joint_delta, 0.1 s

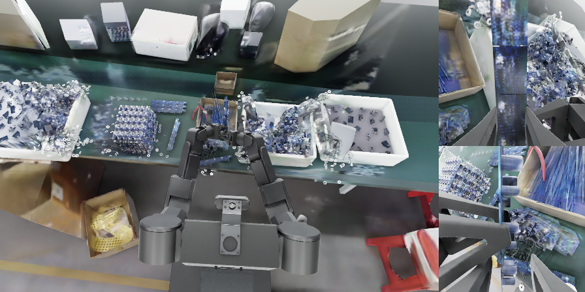R joints -30 2 22 -87 -48 -9 68, 521 20 190, 41 70 -58, 41 -71 -57, 38. L joints 29 0 -10 87 45 1 -67, 550 34 215, 54 -69 -48, -39 -71 58, 25. Camera -105 33 1291, 46 1 -89, 6 -100 1

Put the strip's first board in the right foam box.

R500500500500499502500497 L500500500500500500500475
